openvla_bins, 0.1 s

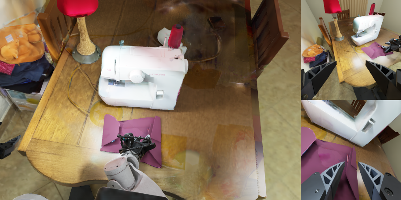R -25 161 1022, 28 -35 89, 90 -23 -37, 37. L -445 98 776, 35 -28 89, 85 49 -18, 90. Camera 1039, 10 -52 -85

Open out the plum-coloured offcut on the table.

125 133 131 127 128 128 102 128 128 128 128 128 128 255
